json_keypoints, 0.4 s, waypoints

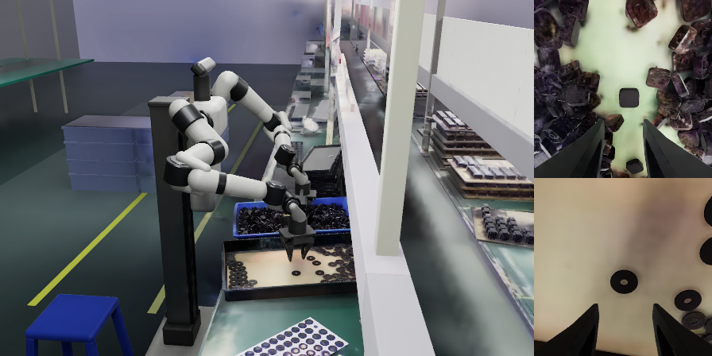R 346 -377 57, -1 0 -100, 91 41 -1, 42. L 356 -38 49, 1 0 -100, -100 6 -1, 31. Camera 373 -1759 824, -8 94 -34, 100 9 0
{"right": {"points": [346.2, -377.0, 177.2, 317.4, -389.6, 57.3, 373.6, -364.7, 57.0]}, "left": {"points": [354.7, -38.7, 169.0, 330.5, -36.7, 48.8, 381.3, -39.6, 49.2]}}

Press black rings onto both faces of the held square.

{"right": {"points": [345.7, -380.0, 162.8, 317.0, -392.6, 43.0, 373.3, -367.6, 42.7]}, "left": {"points": [351.1, -37.2, 160.2, 326.3, -35.8, 40.0, 377.6, -39.0, 40.4]}}
